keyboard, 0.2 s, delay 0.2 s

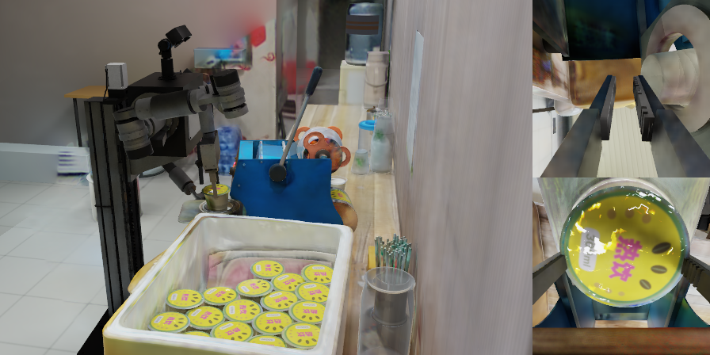R -160 626 1610, 10 99 0, -2 0 100, 86. L -164 770 1659, 37 -21 -90, -10 -98 18, 14. Camera 870, 0 34 94, 100 0 0

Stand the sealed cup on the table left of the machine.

R> a3 r28 w27 e1 x7 L> d12 r6 w55 i6 q7 l4 z46
